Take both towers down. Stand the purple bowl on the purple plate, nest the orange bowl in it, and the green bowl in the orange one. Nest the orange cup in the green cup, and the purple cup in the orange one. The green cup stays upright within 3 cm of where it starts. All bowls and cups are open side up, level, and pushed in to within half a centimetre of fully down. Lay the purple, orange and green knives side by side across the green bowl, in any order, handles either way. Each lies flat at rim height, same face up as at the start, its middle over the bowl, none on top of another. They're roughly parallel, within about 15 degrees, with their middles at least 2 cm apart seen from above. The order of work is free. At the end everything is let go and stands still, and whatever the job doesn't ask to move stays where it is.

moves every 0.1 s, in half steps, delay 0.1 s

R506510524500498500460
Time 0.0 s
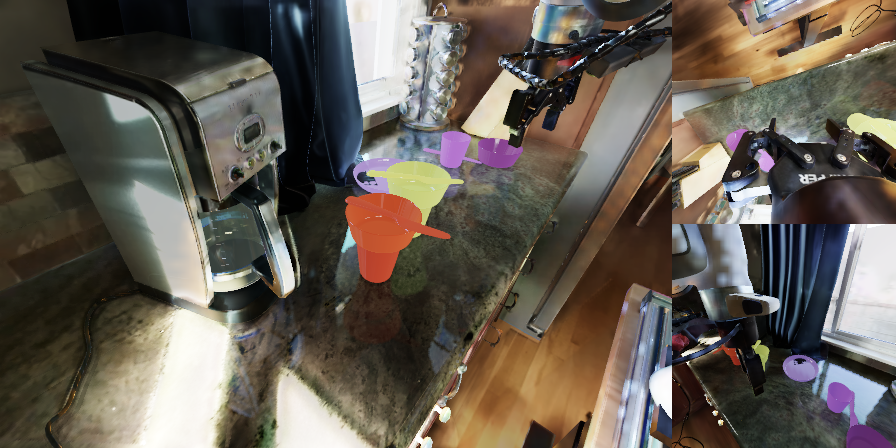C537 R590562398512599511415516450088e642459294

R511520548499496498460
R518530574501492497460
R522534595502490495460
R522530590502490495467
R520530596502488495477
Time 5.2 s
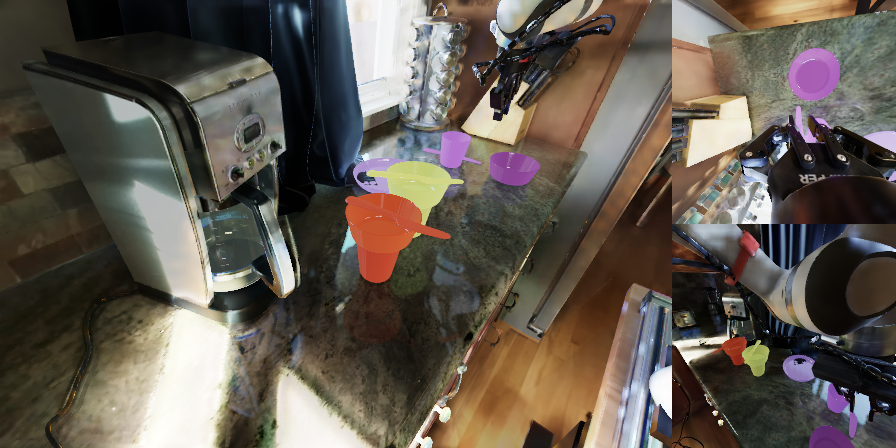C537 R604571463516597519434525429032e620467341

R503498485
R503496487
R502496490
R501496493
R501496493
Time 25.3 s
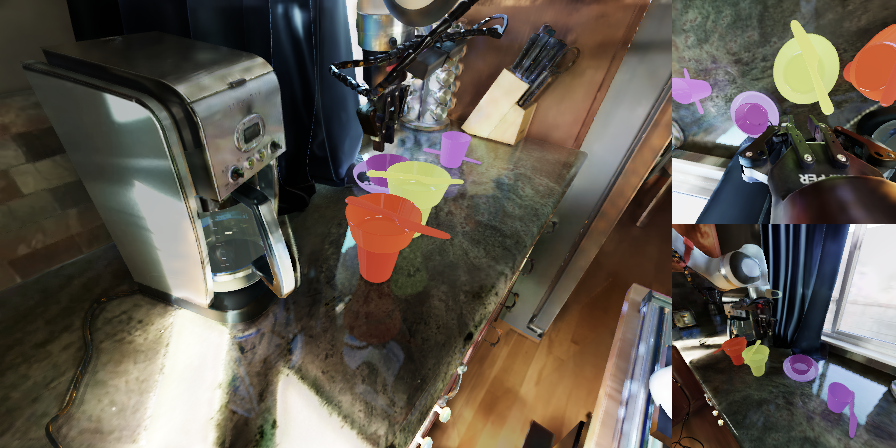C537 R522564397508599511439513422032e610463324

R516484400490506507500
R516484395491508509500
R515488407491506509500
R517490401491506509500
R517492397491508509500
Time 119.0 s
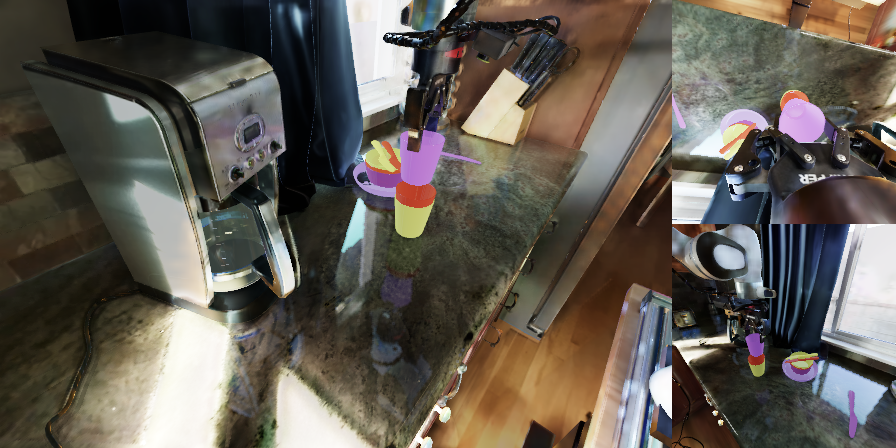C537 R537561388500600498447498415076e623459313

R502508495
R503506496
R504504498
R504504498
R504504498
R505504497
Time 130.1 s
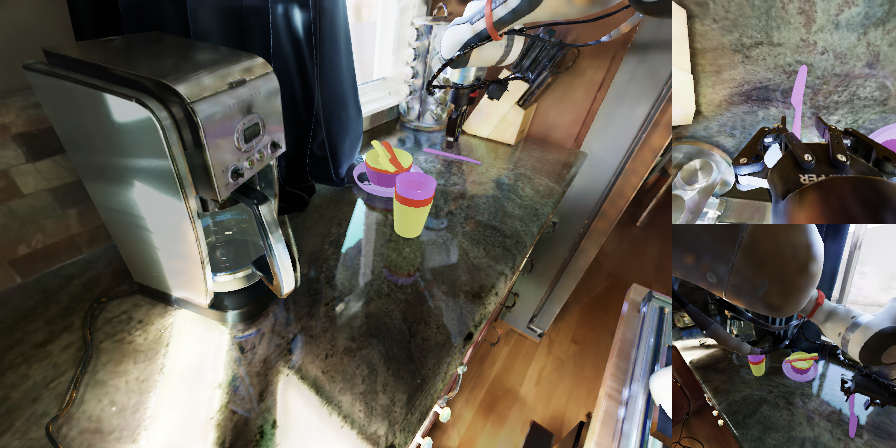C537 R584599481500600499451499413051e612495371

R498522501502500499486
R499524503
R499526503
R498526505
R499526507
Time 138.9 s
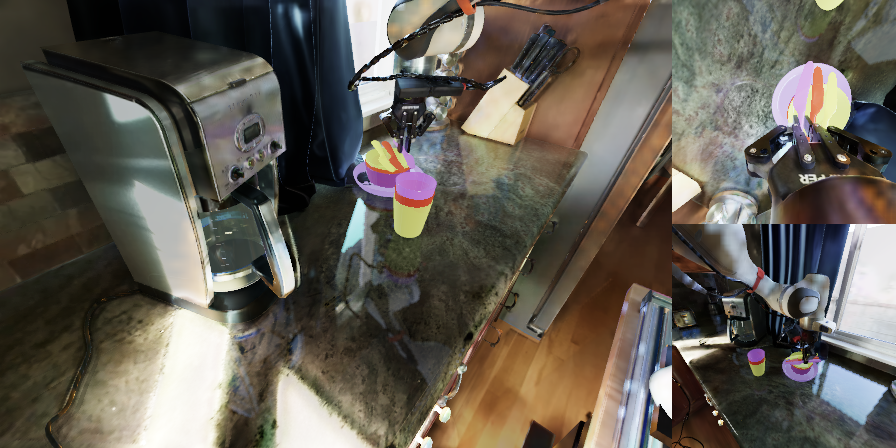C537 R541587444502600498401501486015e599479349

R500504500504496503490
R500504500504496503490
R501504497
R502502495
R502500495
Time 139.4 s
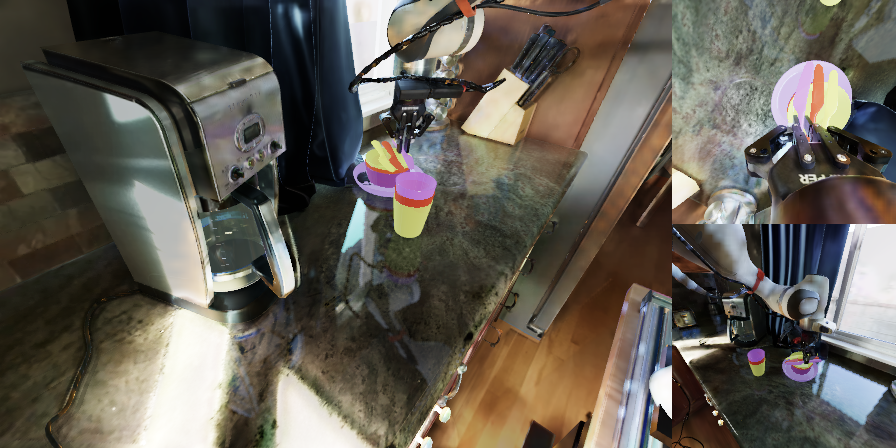C537 R541588445501600500401501484015e599479349

R502496495
R502494495
R503494496
R503494496
R504496498
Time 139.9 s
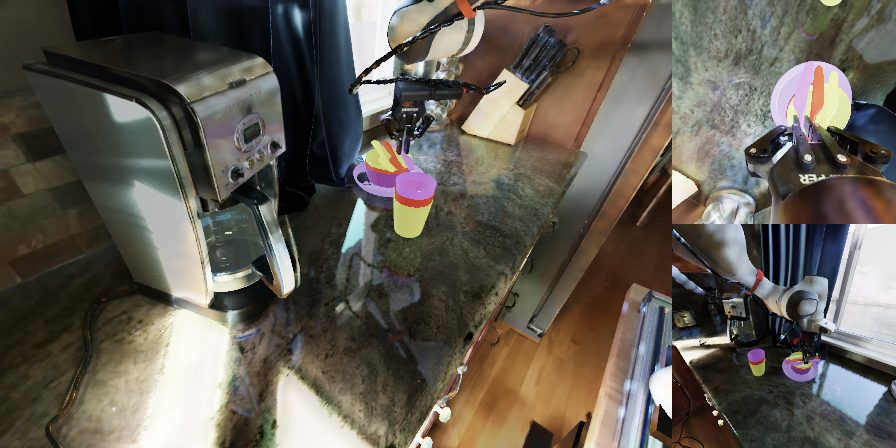C537 R540588444500600500401500484015e599479349

R504498498
hold
hold
hold
hold
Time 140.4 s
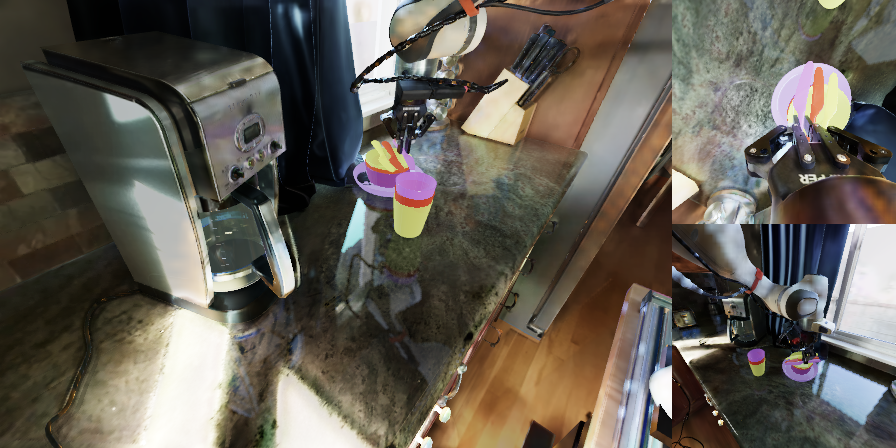C537 R541587444500600500401500484015e600478348

hold
R499500503500500500540
R499500503500500500540
R499500503500500500540
R499498503500500500540
R499482503500500500540
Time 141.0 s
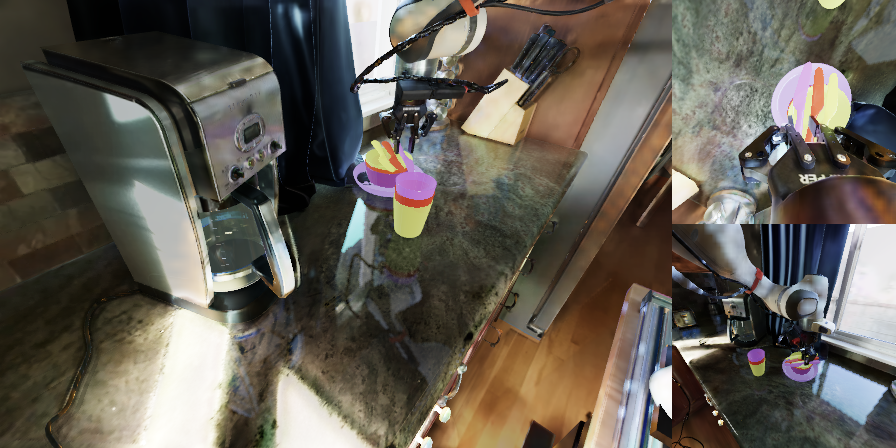C537 R541588444500600500401500484039e600478348

R499464503500500500540
R503432496500500500535
R506404490499500498526
R519382475496500497516
R530370462498500496507
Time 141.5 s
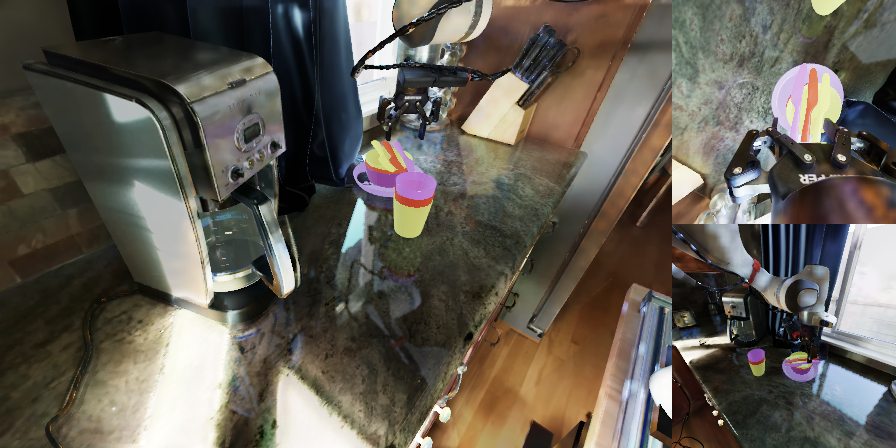C537 R541579444499600501401499484085e602476346

R528404468
R523444475
R518484482
R512508489497502495500
R510512493497502495500
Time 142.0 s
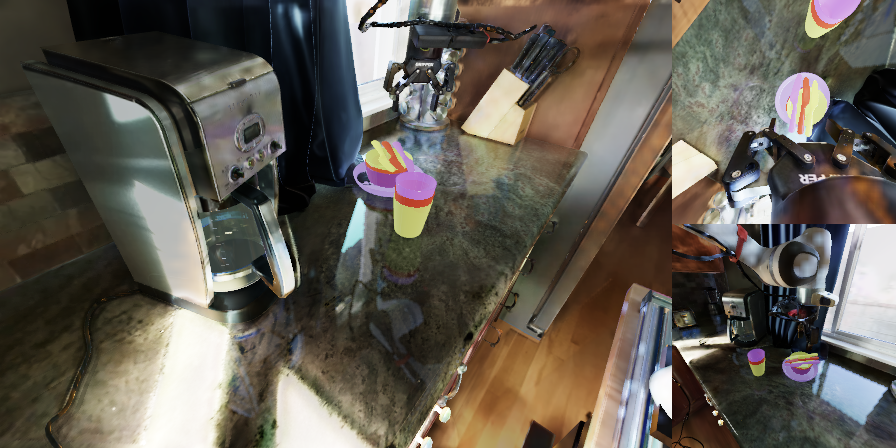C537 R543564440498600501401498483088e607470340

R509508495497502495500
R505504497
hold
hold
hold
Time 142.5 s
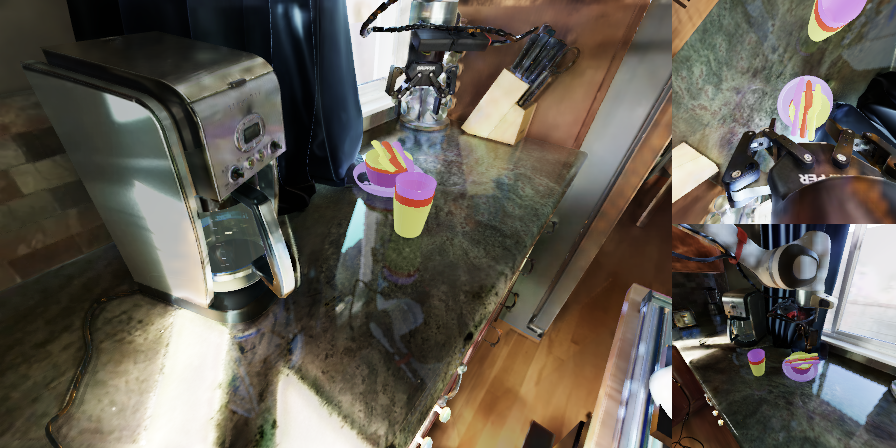C537 R544565439500600500401499483088e607470340

R497500504
R497500504
R497500504
R498500505
R498500505
R498500505
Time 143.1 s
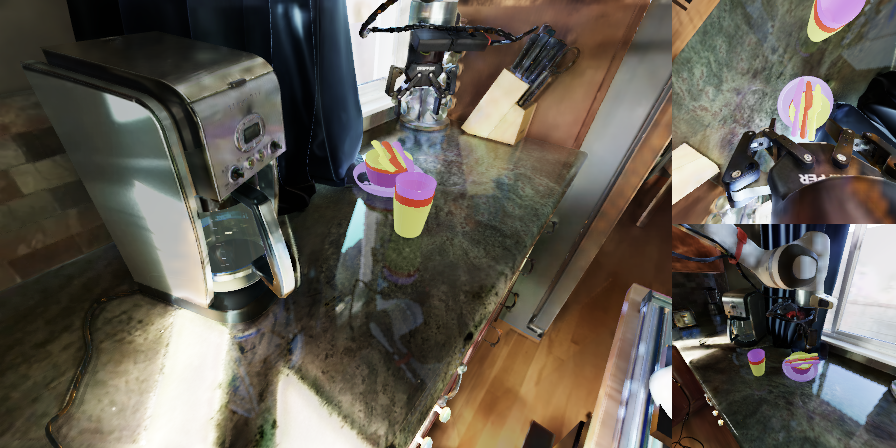C537 R544565439500600500401500484088e607470340

R497500504
hold
hold
hold
hold
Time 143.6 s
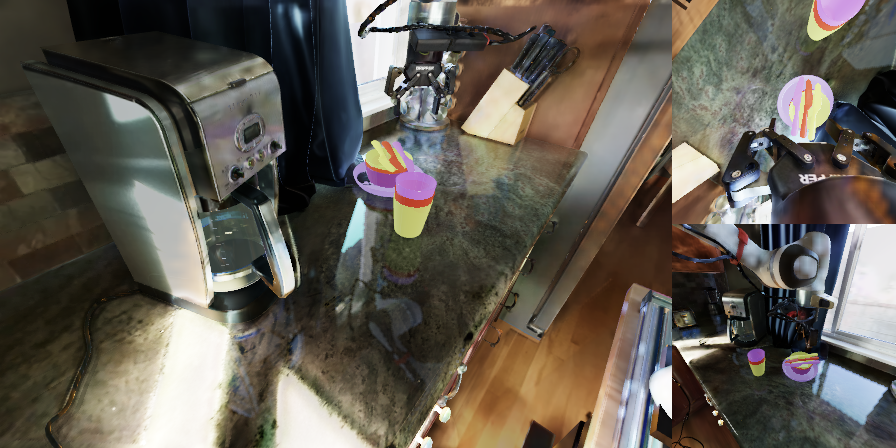C537 R544565439500600500401500484088e606471340

hold
hold
hold
hold
hold
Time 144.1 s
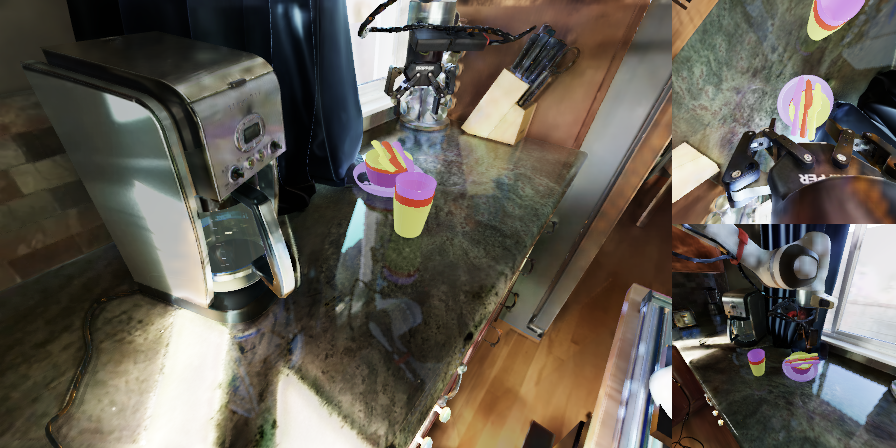C537 R544565439500600500401500484088e606471340

hold
hold
hold
hold
hold
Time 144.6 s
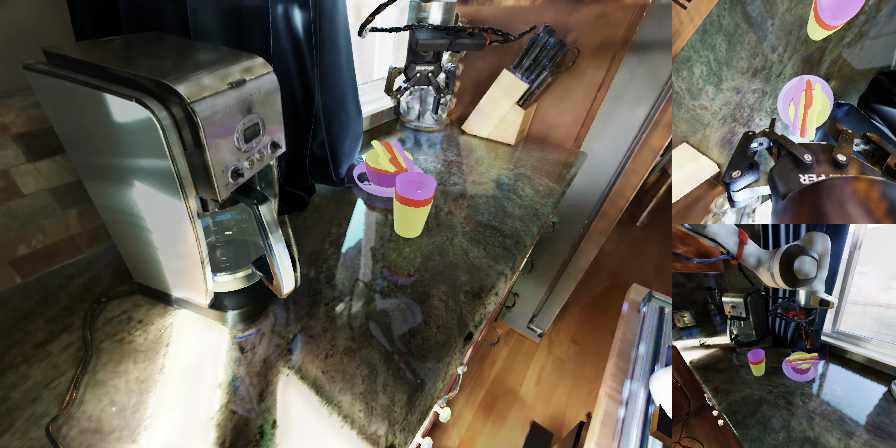C537 R544565439500600500401500484088e606471340

done
